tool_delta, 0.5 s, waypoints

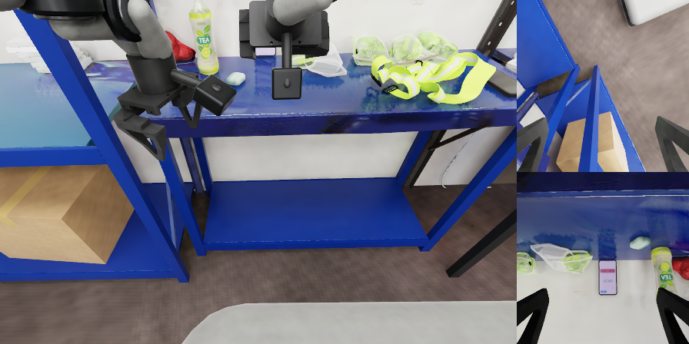R 35 170 471, 0 71 70, -100 0 0, 89. L -141 251 337, 0 100 0, -38 0 -93, 89. Base. Camera 356, -2 71 71, 100 3 0

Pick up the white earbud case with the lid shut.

R500500500 L500500500500500500499 B525494500
